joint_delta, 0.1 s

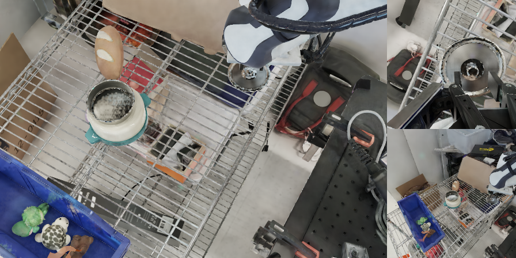R joints -1 41 -13 -114 16 153 35, 572 -154 37, -1 -2 -100, 86 51 -2, 40. Camera 378 373 866, 23 -35 -91, -83 -55 0

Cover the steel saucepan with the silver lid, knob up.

R480533522517516520491499
